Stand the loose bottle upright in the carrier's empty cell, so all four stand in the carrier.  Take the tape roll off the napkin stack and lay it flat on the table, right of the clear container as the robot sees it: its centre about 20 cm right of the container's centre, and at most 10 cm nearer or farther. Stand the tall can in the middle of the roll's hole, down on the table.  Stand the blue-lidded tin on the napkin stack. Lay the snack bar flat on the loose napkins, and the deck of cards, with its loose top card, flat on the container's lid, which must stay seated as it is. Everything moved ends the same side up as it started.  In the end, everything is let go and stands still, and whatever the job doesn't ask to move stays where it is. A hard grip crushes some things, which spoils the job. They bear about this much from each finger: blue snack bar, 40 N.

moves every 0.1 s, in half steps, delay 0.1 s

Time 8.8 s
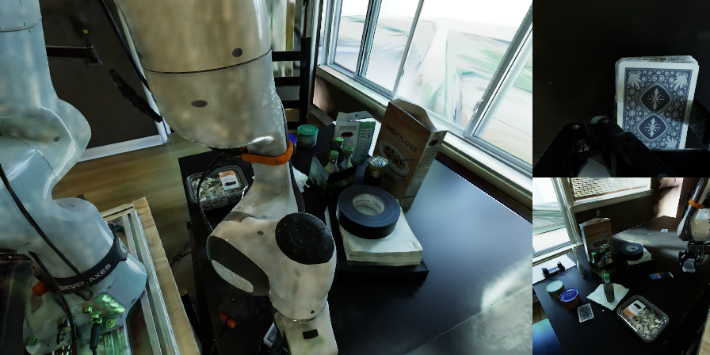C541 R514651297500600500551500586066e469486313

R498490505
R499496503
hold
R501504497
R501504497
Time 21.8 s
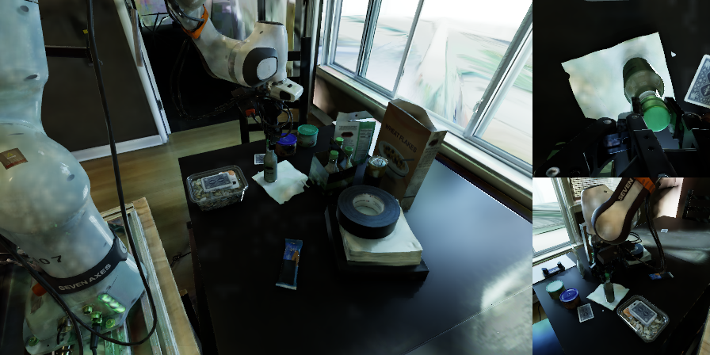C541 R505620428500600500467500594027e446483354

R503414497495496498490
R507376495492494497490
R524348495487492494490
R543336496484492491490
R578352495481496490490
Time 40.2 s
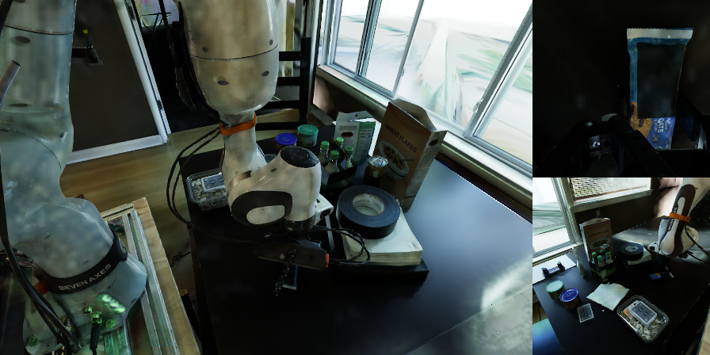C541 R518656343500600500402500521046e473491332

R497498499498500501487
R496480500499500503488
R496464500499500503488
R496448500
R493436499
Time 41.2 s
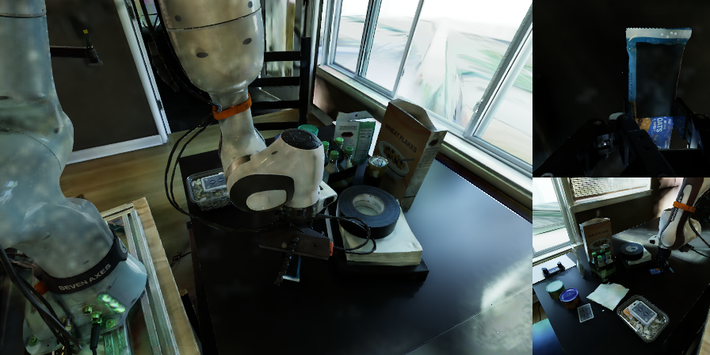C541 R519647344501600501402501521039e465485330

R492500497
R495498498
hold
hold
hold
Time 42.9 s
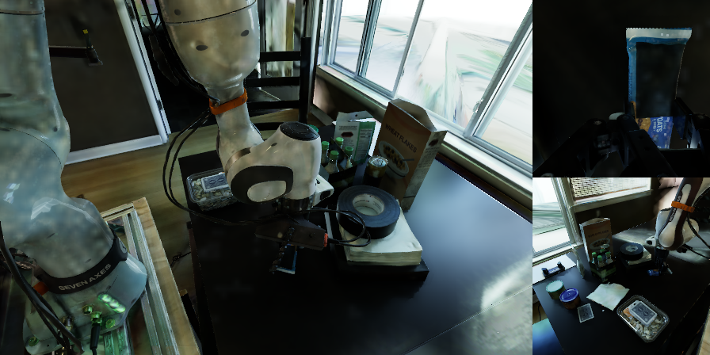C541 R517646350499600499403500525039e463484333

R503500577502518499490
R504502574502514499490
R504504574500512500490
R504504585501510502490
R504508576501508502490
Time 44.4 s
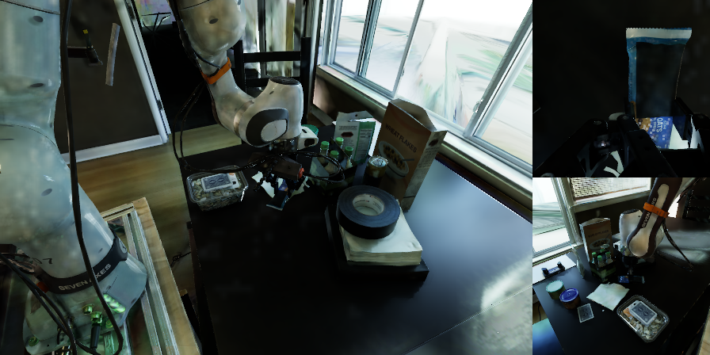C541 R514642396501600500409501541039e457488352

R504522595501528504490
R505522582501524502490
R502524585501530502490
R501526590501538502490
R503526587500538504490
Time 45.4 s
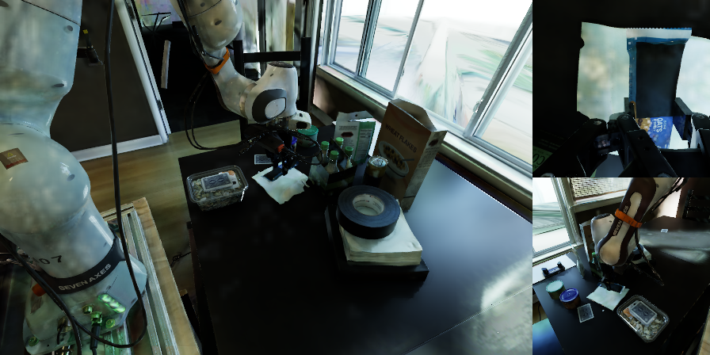C541 R514642424501600500430501572039e455495365

R503546533501522504490
R503548525500516504490
R502548516500510504490
R503546512501506504490
R500544511501506504490
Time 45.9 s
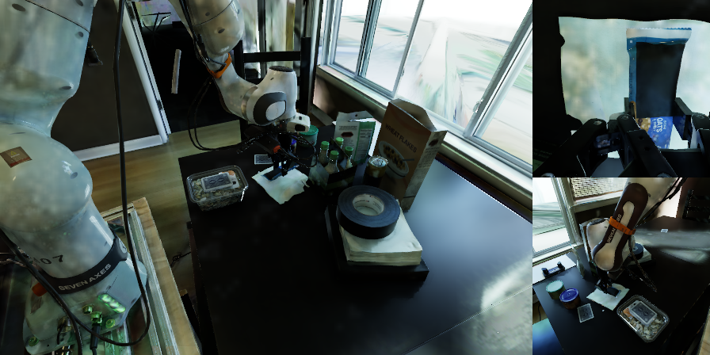C541 R514647427501600499437501577039e455499369

R500544511501506504490
R501544513503506501490
R501542513
R501536513503504501490
R501530514504504500490
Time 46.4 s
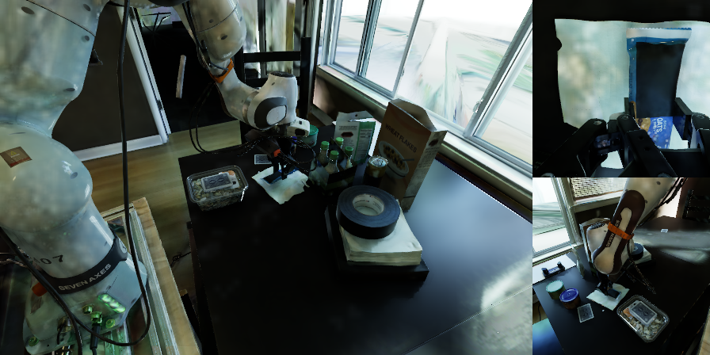C541 R514650427500600498437502578039e456502370

R501526514504504500490
R501524514504504500490
R501524513504504500490
R501522513
R499518509
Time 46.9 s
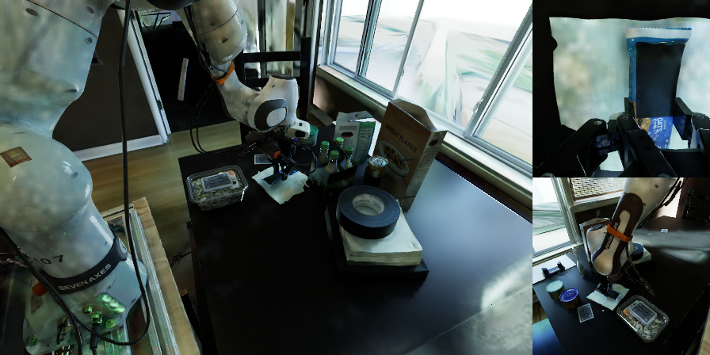C541 R514652428500600499438501579039e457503371

R499510507
R500502504
R501496502
R500496500
R499496498
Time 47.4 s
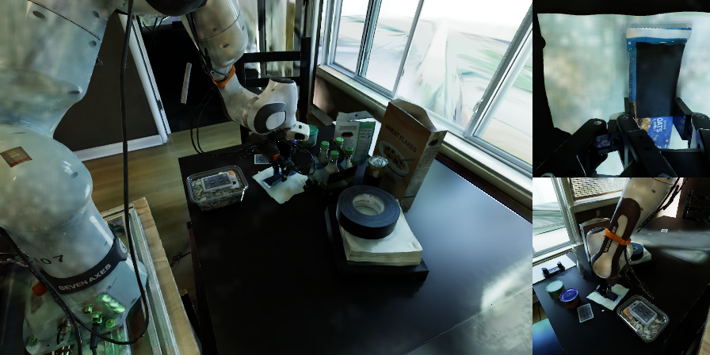C541 R514654429500600500439500579039e457505372

R499498496
R499498496
R499498496
R499498496
R499498496
R499498496
R499498496501500502522
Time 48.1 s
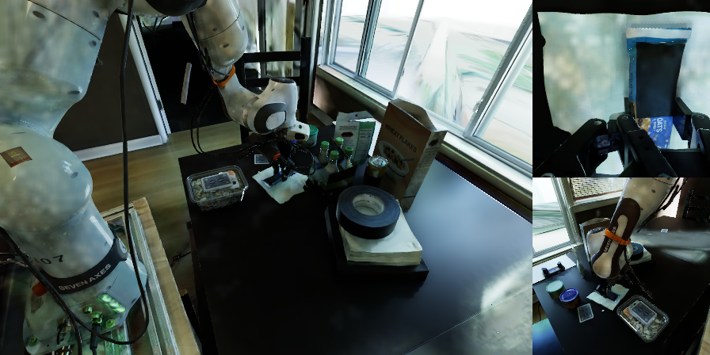C541 R514654429500600500438500579039e458505372

R499498496501500502522
R499498496501500502522
R499498496500502500513
R497474499
R496448500500500500500
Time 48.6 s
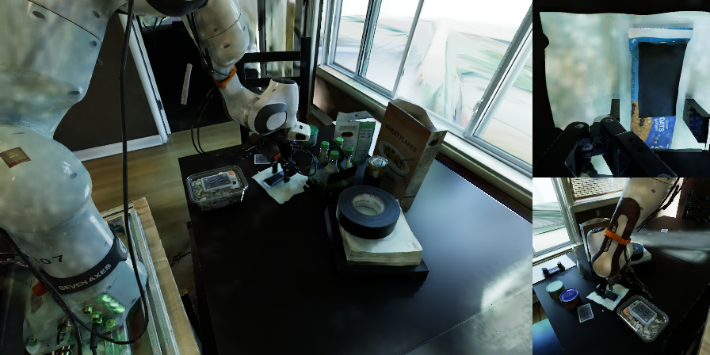C541 R515654429500600500438500579061e458504372

R501406491500494500500
R504370479498486501500
R520354453496484501500
R536350429494484500500
R547378412494490500508
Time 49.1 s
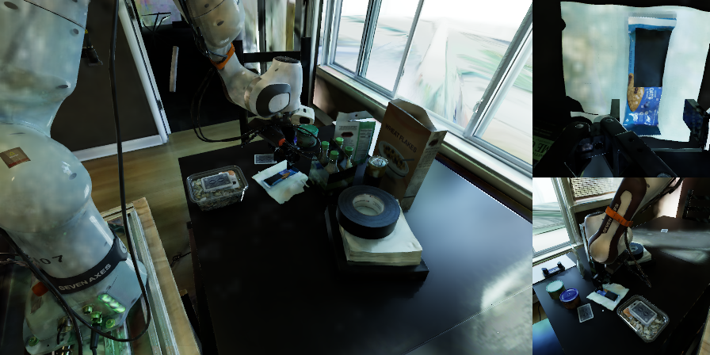C541 R517638429500600502435498576061e455496366

R549410407494494500508
R547436408494496500506
R530462430493498499500
R533472433493498499500
R537476431493500499500
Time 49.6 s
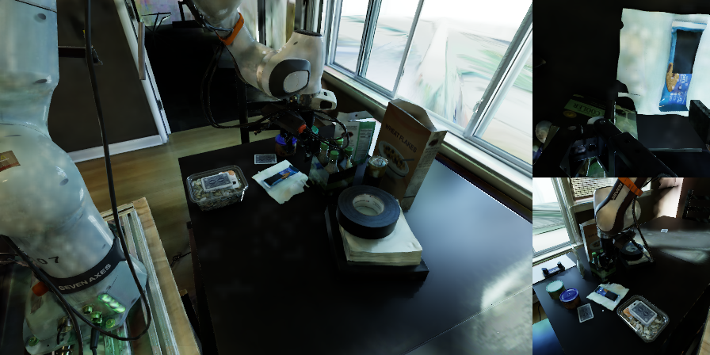C541 R527622416499600503433498574070e453487354

R547474423494502500500
R540478432494502500500
R543478429494502500500
R546482428494504500500
R553484423494504500500
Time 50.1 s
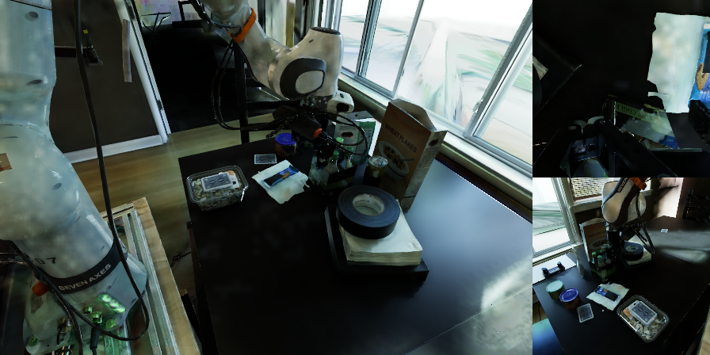C541 R535619405500600502435498576070e455486350

R542486438494504500500
R546488437494506500500
R550488437496506500500
R558490429496508500500
R548492442496506501500
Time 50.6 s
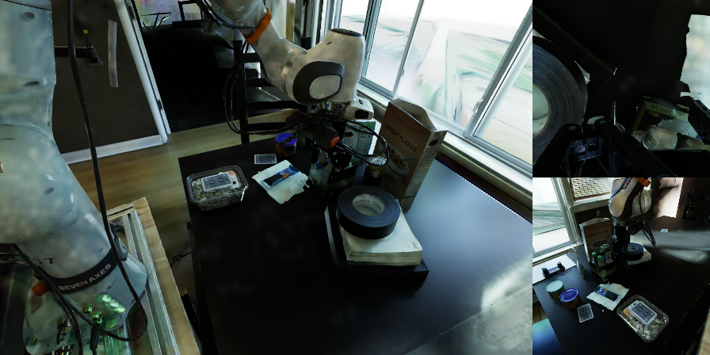C541 R544618393500600502438499578070e457485347

R552494441496508501500
R556496441496508501500
R563500436496510501500
R553502449497508503500
R556508447497506503500
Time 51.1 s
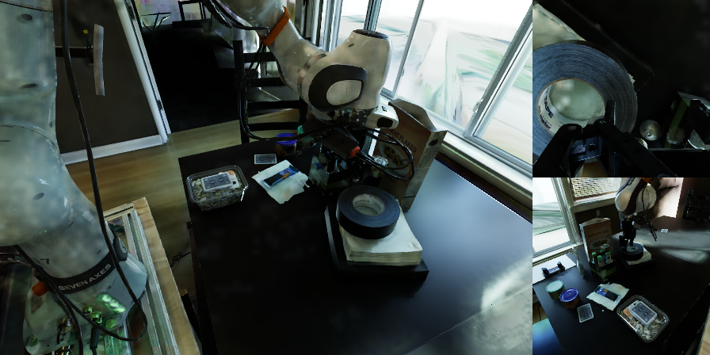C541 R553616380501600501442499582070e460486344

R562510445497506503500
R570510438496508501500
R557510449496506501500
R557512449497504503500
R554514452
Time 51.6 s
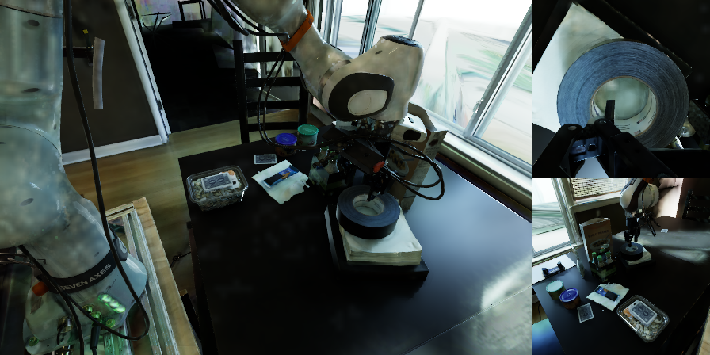C541 R562617369501600501446499584070e465488341

R555514454
R552514458
R547512466
R537514474496502501500
R531516481
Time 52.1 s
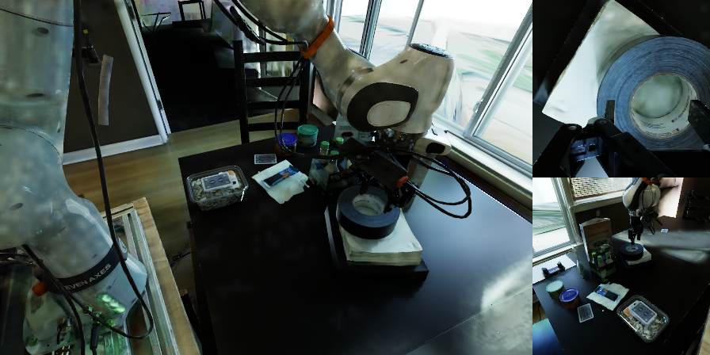C541 R569618361501600502446499584070e469490340

R526516485
R525516488
R527516487
R526516485
R526516485
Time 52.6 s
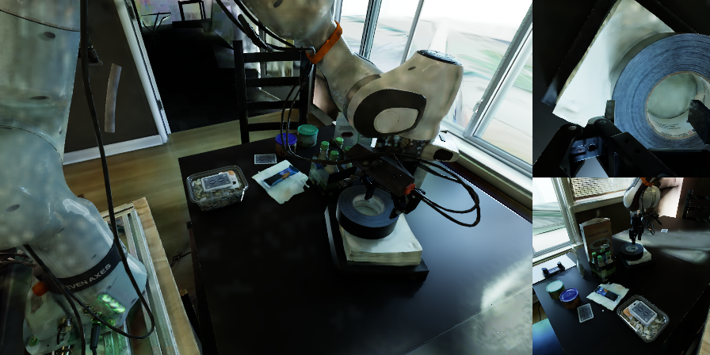C541 R572620358501600501447499585070e471492340

R522512489
R519510494
R516506498
R513506501
R513504499
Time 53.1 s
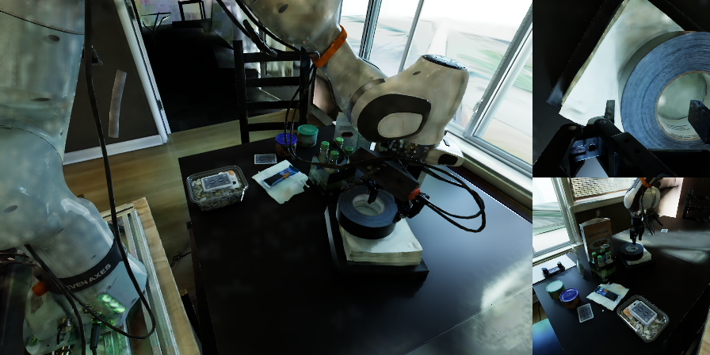C541 R573621356501600501447499585070e473494340

R513506499
R511506500
R508504499
R504502500
hold
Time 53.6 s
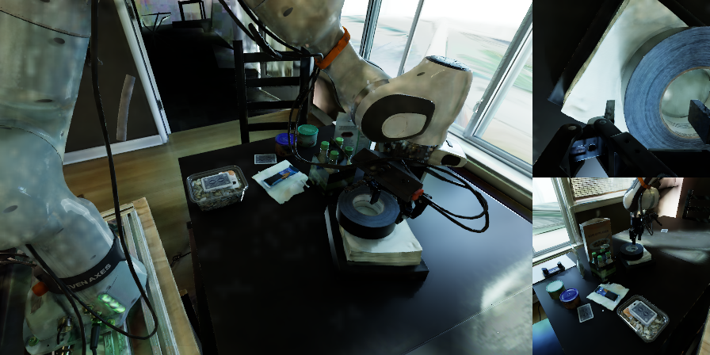C541 R575622356500600500447500585070e474495340

hold
R496498501
R496498501
R496498500
R496498500
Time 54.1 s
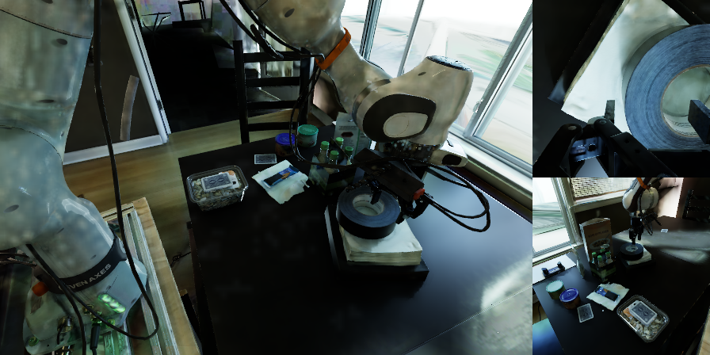C541 R575622356500600500447500585070e474495341

R496500500
R496500500
R496500500
R503512497
R509524494
R510544494
R510560494
R516566496
R519568499
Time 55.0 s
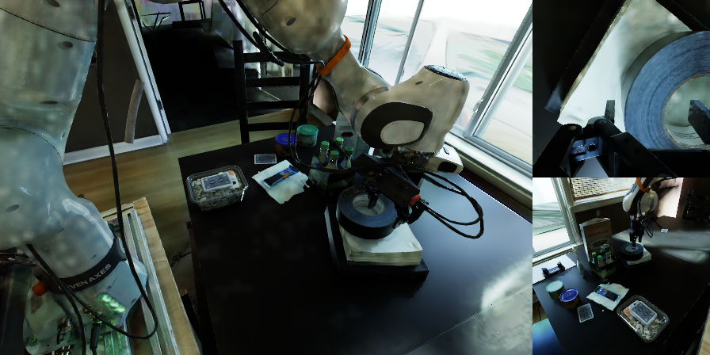C541 R574627356498600499447499585070e475497341

R522548502
R523528504
R524512506502500495460
R522504506504500494460
R519502505505500496460
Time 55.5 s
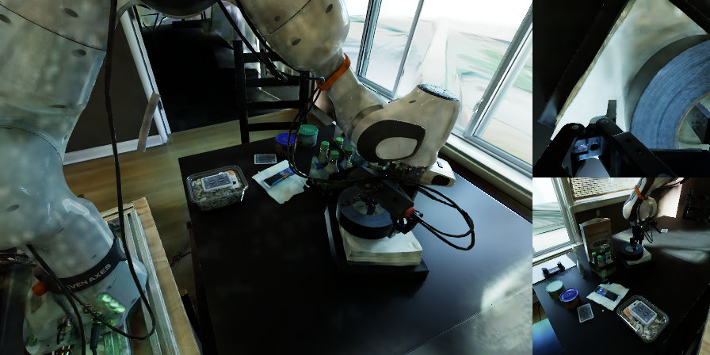C541 R574633355498600498448500585062e478501343

R517504504503500497460
R511484500502498499460
R507464501502498499460
R505444502499498498460
R503426501500498500460
